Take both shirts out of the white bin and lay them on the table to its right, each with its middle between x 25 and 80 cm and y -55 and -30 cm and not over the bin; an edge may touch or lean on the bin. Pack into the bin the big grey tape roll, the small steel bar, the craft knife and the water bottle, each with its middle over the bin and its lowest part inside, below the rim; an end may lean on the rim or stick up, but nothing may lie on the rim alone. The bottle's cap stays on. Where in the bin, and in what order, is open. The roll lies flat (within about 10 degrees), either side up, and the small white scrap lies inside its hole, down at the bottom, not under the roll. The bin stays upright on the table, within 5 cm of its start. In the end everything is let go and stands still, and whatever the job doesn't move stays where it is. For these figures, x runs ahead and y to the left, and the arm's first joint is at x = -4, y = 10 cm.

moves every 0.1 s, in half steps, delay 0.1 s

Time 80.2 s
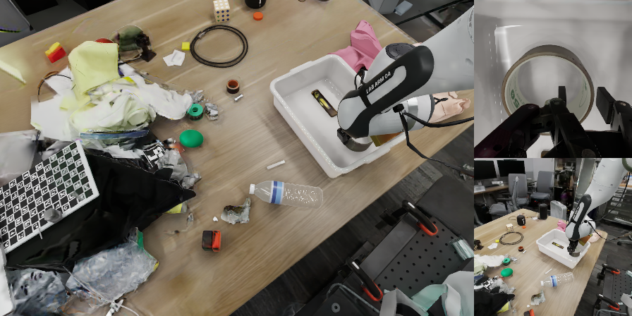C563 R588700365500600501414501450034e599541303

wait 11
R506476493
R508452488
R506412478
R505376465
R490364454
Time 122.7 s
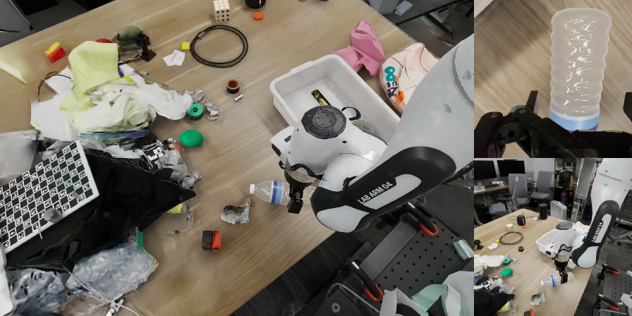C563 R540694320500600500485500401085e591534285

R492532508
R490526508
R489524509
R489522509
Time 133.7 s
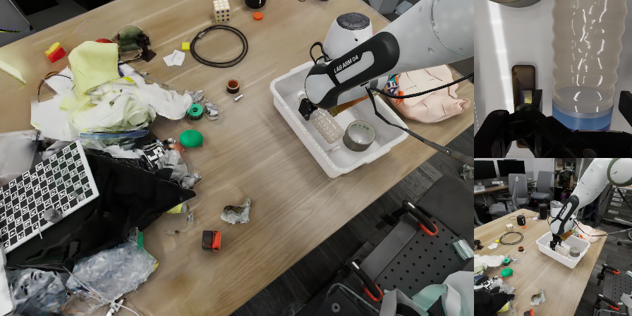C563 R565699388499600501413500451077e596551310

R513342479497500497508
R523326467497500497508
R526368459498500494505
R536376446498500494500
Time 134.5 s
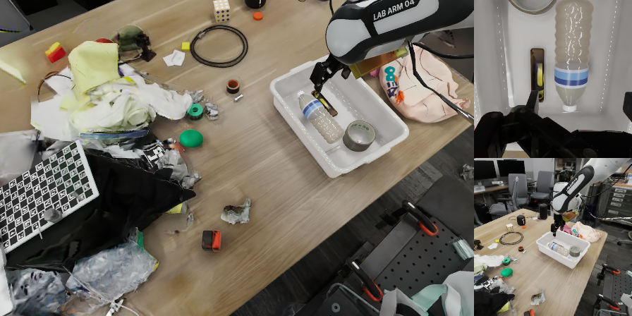C563 R567664387497600501413498450084e606533296

R527456454500502494500
R521480463500502494500
R519494468499502492500
R517496473499502492500
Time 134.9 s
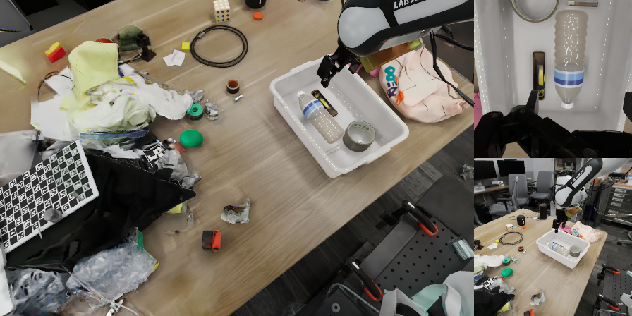C563 R569657384497600501413498450084e609528291

R516494476500502494500
R511492480
R508490484
R507490491
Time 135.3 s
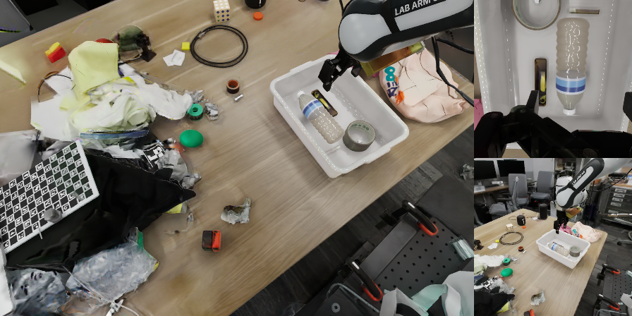C563 R570657382500600501413500451084e609528290

R503494497
hold
hold
R499504503
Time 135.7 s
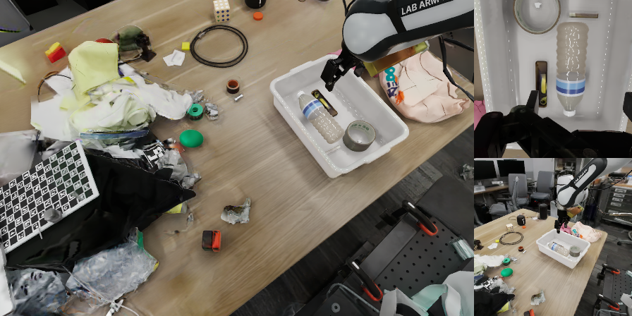C563 R571656380500600501413500451084e610526288

R499504503
R497504503
R497504503
R497504503
R497504503
R497504503
R497504503
R497504503
R497502503
R498502505
R498500505
R498500505
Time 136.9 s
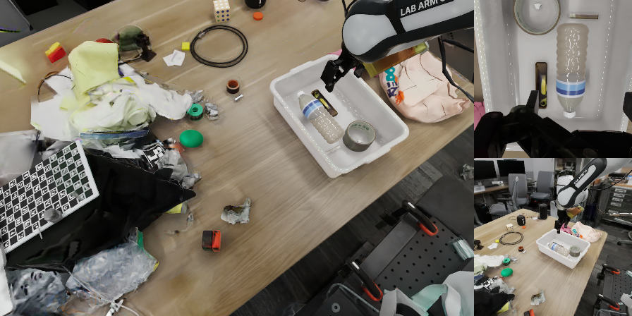C563 R571656380500600500413500451084e610527289

R498500505
R498500505
R497500503
hold
hold
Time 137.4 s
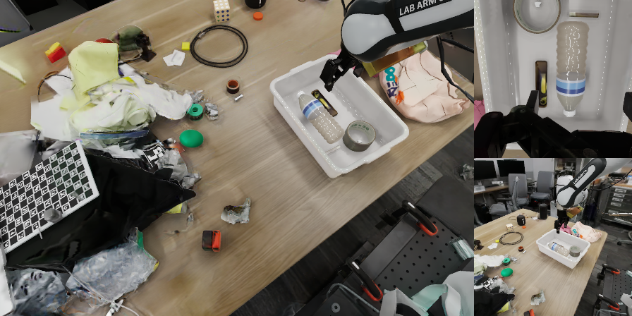C563 R571656381500600501413500451084e610527289

done
